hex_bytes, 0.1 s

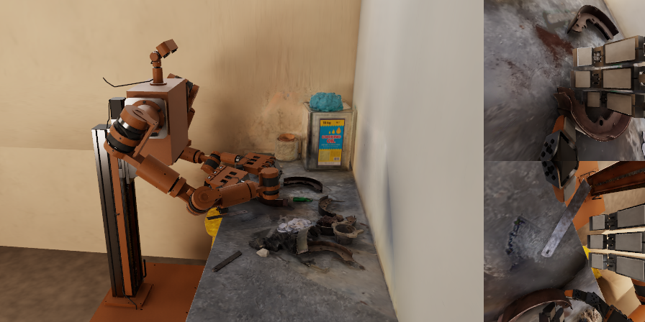R -79 824 1674, 22 98 4, -10 6 -99, 58, tips -133 -48 135, -159 -115 132, -136 -144 131, -111 -168 118. L 85 847 1884, 1 99 12, 98 -3 19, 26, tips -131 63 127, -138 110 123, -95 117 120, -72 142 110. Camera 871, 0 34 94, 100 0 0

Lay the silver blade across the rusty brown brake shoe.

7D27F97FB80F7F87D57FC8008008008008008008008008008008008007DD8297F47F27FE83FCC8800800800800800800800800800800800800
